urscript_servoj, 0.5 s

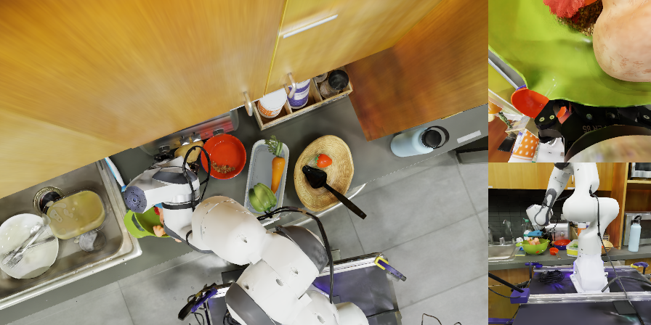R joints 11 29 22 -121 -58 138 108, 515 254 25, 28 -32 -90, 54 84 -13, 60. Camera 406 91 1446, 4 -1 -100, -22 -98 0
servoj([0.1851, 0.5108, 0.3888, -2.1112, -1.0180, 2.4028, 1.8917])
rq_move(78)

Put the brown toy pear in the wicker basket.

servoj([0.1819, 0.4458, 0.4170, -2.1449, -0.9562, 2.3835, 1.8589])
rq_move(197)
